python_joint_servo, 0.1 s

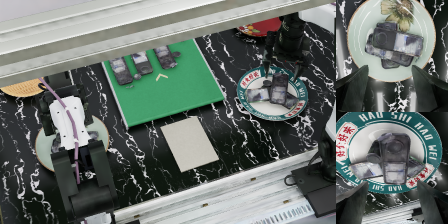R joints -2 99 72 -59 1 31, 297 -297 90, 8 -3 -100, -54 -84 -2, 68. L joints -1 71 51 -36 -1 -1, 291 308 127, 55 1 -83, 1 -100 0, 64. Camera -522 323 1198, 57 -20 -80, -33 -94 0
right.servo_j([-0.026, 1.723, 1.258, -1.026, 0.017, 0.542])
right.gripper.move(0.068)
left.servo_j([-0.018, 1.245, 0.891, -0.628, -0.018, -0.014])
left.gripper.move(0.064)

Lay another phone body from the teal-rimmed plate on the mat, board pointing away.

right.servo_j([-0.031, 1.754, 1.228, -1.029, -0.002, 0.520])
